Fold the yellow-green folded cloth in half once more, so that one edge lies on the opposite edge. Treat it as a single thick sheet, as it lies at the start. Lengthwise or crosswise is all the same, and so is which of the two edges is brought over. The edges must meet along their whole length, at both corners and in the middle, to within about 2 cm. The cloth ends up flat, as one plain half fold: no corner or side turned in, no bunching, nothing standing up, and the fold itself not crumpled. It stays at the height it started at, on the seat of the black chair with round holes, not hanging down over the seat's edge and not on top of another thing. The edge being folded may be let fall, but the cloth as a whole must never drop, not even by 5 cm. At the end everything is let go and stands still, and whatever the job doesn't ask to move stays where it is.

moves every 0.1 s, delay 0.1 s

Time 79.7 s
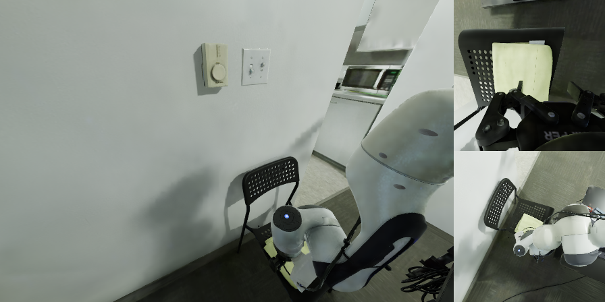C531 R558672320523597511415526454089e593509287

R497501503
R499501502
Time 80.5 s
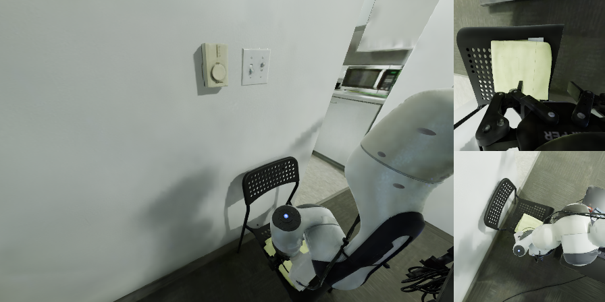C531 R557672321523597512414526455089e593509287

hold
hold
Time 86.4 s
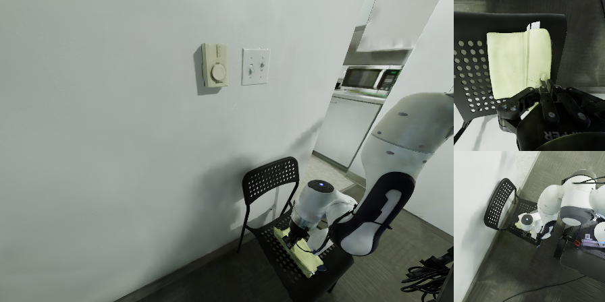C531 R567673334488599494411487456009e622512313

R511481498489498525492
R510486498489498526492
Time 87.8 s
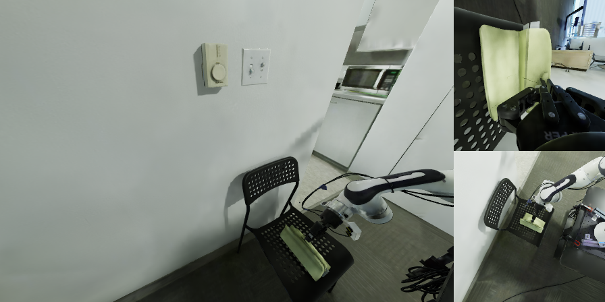C531 R587673340422550462454413480009e698554309

R504501511497496511492e474500514
R503501508498495509492e473498515
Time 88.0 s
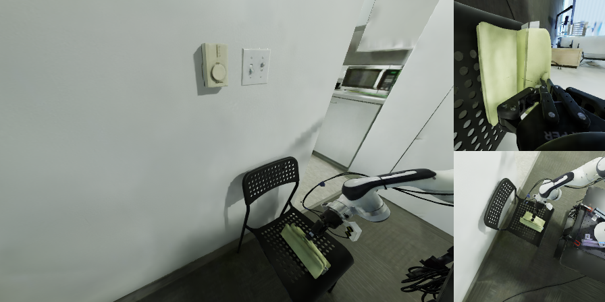C531 R588674341418543461461410483009e696555309

R503501506498495508492
R503499506499495505492
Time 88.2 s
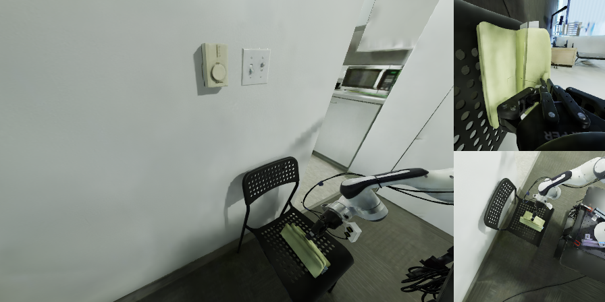C531 R589675342416538461465408484009e693556311

R503498505499496503492
R504497505499496502492e481492512
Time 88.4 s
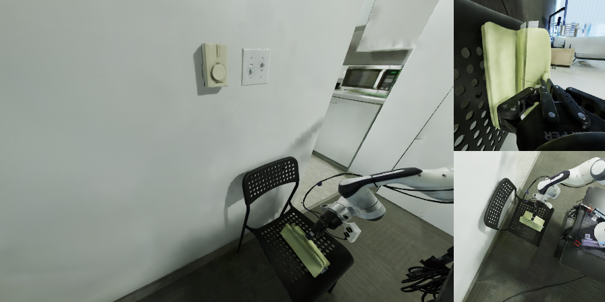C531 R590676343416537460467407485009e690556312

R505498504500496502492e480490513
R505499503500495501492
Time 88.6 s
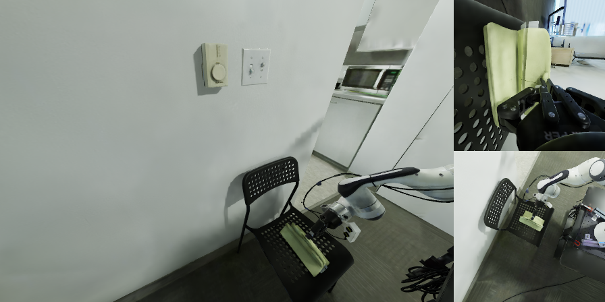C531 R590677344415535461468406486009e689557312

R504495502500494500492
R502491502500494500492
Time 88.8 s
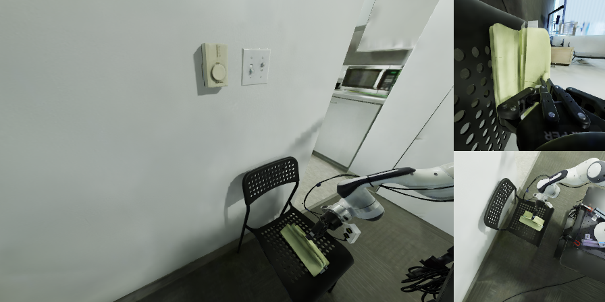C531 R591679344415535461468406485009e687557313

R501488501500495500492
R501488499500495501492
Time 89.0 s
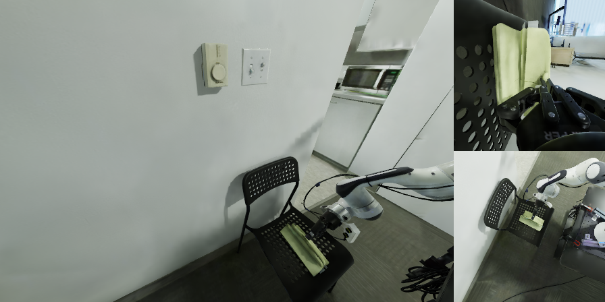C531 R591679345415536461468407485009e686557313

R501488498499495501492
R501488498499495501492
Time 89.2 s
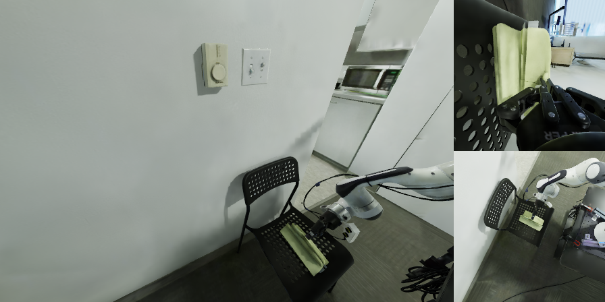C531 R591679345415535460468406485009e685557313

R501490499500496500492
R501493500
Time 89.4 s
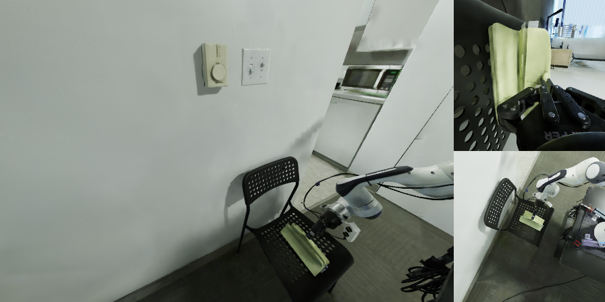C531 R591677345416534459469406485009e685556314

R500496499
R500498497
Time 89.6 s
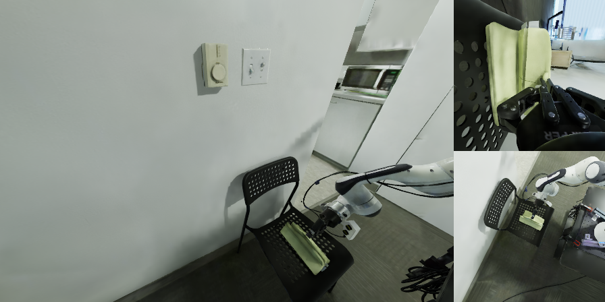C531 R591676345417535457469406484009e684555315

R500500497
R500500497
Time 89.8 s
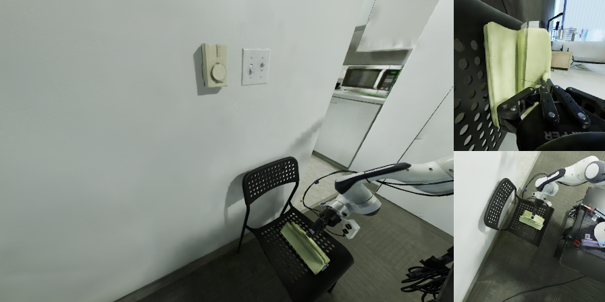C531 R591676345417535457469406483009e684554315

R500500498
hold
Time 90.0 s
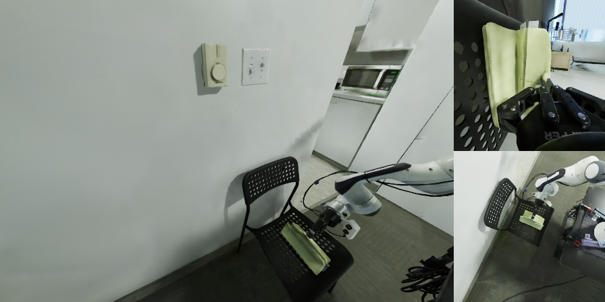C531 R591676344417535456469406483009e684554315

hold
hold
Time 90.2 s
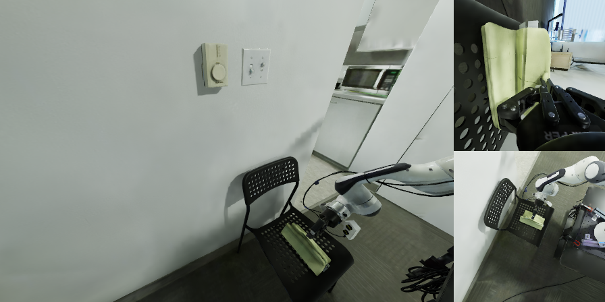C531 R591676344417535456469406484009e684554315

hold
hold
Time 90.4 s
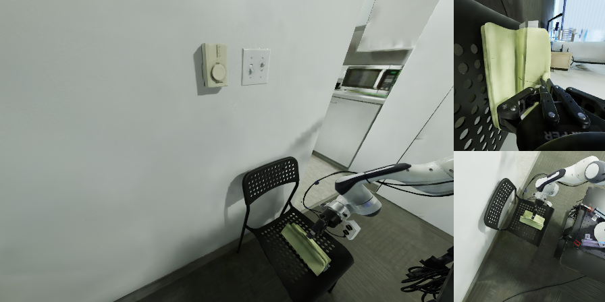C531 R591676344417535456469406484009e684554315

hold
R498499501
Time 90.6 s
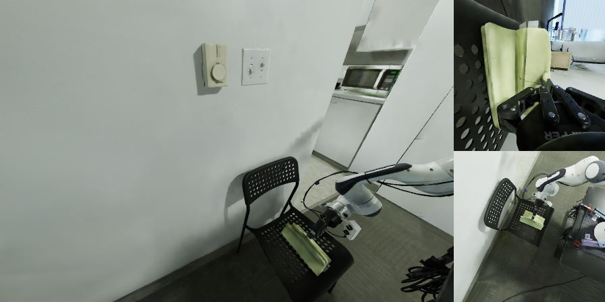C531 R592676344417535457469406484009e685554315

R498500501
R498500501
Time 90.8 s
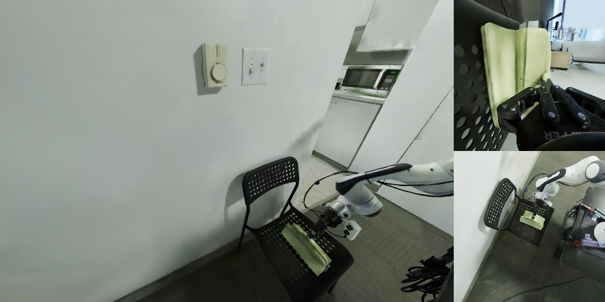C531 R592676344417535457469406484009e685554315

R498500502
R499501502
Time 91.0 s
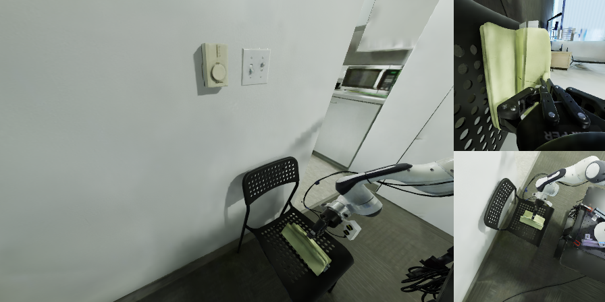C531 R592676344417535457469406484009e685554315

hold
hold
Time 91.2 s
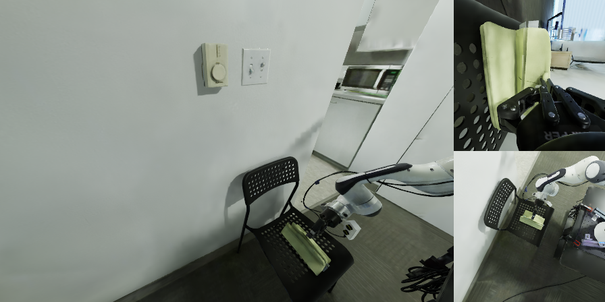C531 R591676344417535457469406484009e685554315

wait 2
R504505501
R508510503
R512516505
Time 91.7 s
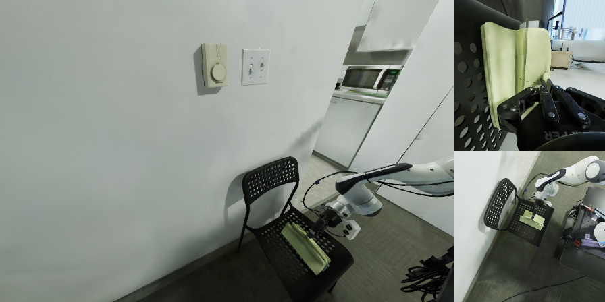C531 R591676345417535457469406484009e685554315

R515521506e478511503
R516524506e468513505
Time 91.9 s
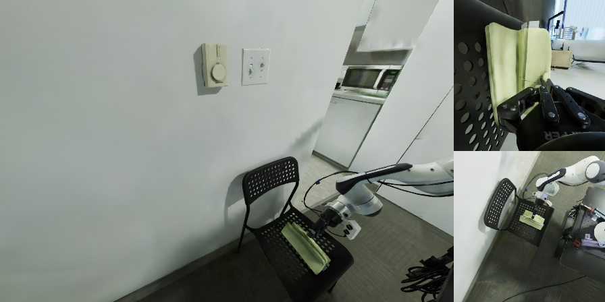C531 R593677346416535458468407484009e684555315

R514526506
R512523508
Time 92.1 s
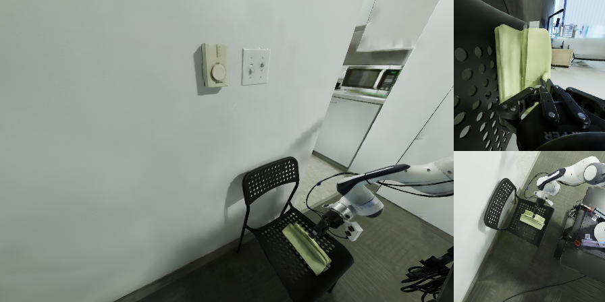C531 R596680346416535459469406485009e682555315

R511519509500497500492
R508516507500497499492
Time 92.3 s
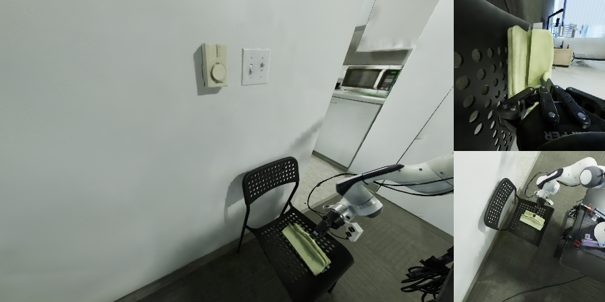C531 R598682347415534459469406485009e678556316

R508514506500497499492
R507510505500497500492
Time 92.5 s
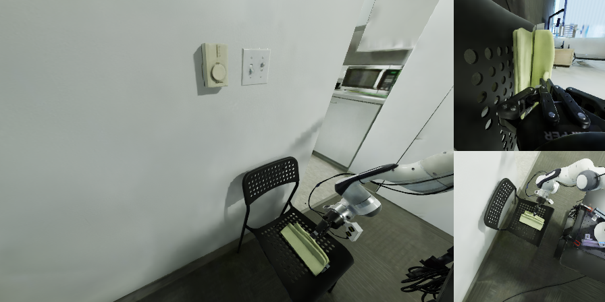C531 R599684348416535459468406485009e673557317

R508509504
R506507503500497501492
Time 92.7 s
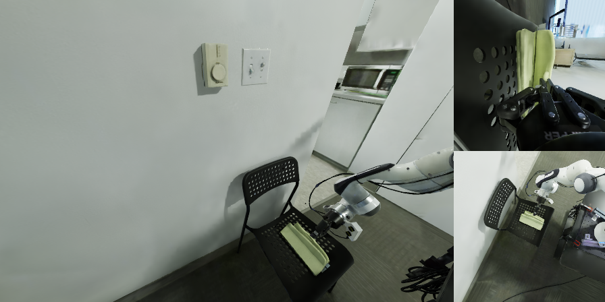C531 R601685349416535459468406485009e670557317

R506506503501497501492
R505504504501497501492
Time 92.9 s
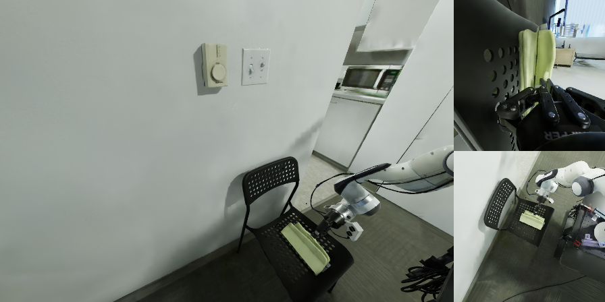C531 R602686350416535459468407485009e667558317

R504503503500497501492
R502502502500497501492
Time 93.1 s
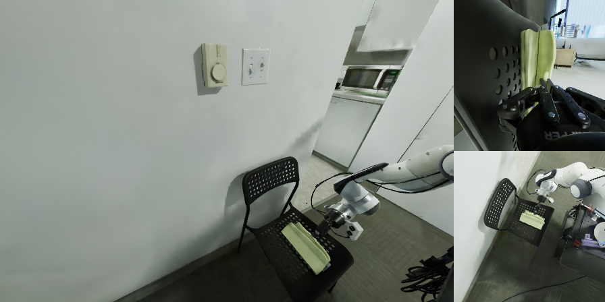C531 R603686351416536459467407485009e665558317

R500502500500497501492
R498502499500497501492
